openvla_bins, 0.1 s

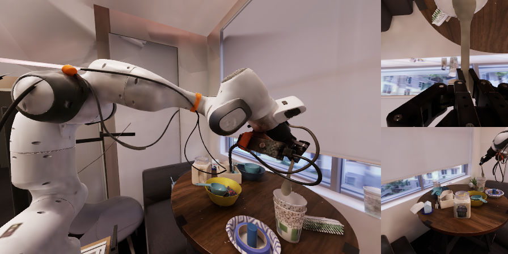R 342 102 400, 67 69 26, -30 -6 95, 10. Camera 401, -2 -100 -7

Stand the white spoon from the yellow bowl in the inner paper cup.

130 139 129 128 128 128 0
